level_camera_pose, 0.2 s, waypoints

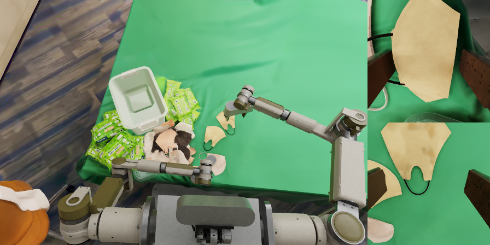R 266 1181 477, 1 100 0, 97 -1 23, 84. L 82 1266 186, -1 100 0, -68 0 -73, 71. Camera 1278, -1 94 35, 100 1 0
R567795369501600500597499523084 L521816297499600500432500427071

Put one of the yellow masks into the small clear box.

L520816297499600500432500427071
